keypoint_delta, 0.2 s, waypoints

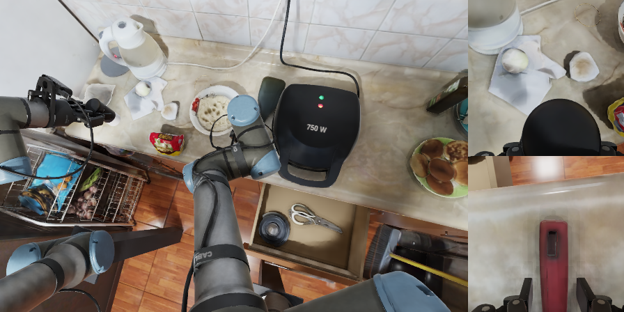R -35 782 240, 0 100 0, -93 0 36, 45. L -509 614 324, 28 87 41, 82 0 -57, 48. Camera 814, -12 96 26, 99 13 0

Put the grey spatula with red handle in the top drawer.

R500508500504500498496500502 L500500500466499523532499478
